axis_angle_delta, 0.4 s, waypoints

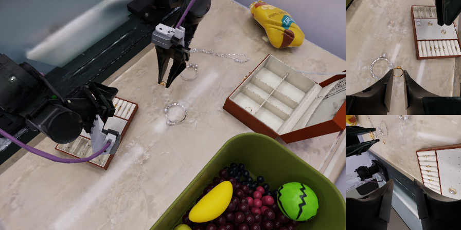R 234 -135 125, 21 74 -64, -5 -64 -76, 39. L 289 1 110, 22 -88 -42, -96 -27 6, 20. Camera 543 -255 622, -30 34 -89, 75 66 0

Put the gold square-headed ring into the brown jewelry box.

right position: -2.4 -2.0 0.1; rotation: -0.08 0.80 0.59 0.6; gripper: 4.0
left position: 3.8 6.3 -0.2; rotation: 0.36 0.40 0.84 17.0; gripper: 1.5
